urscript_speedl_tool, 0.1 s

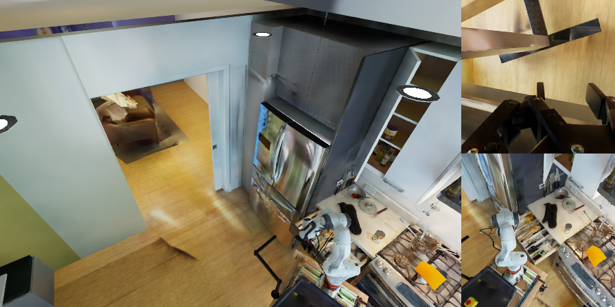R 735 2119 1029, 9 91 -41, -49 40 78, 50. Camera 2027, 0 65 76, 100 0 0

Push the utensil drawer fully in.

speedl(in_tool([-0.180, -0.006, -0.011, -0.01, -0.34, 0.14]), a=5)
rq_move(111)
